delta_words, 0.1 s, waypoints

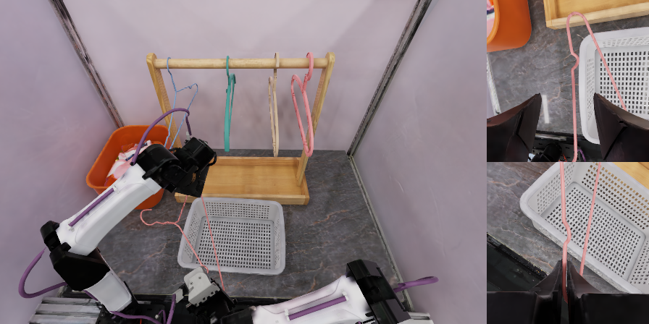R -95 648 172, -38 36 85, 84 -24 48, 4. L -190 563 422, -16 77 62, 95 29 -11, 58. Camera 849, -1 73 68, 100 2 0

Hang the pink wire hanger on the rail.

R near 1 tipaway 0 close 4 L left 30 up 17 tipaway 3 cw 2 tipright 5 open 1
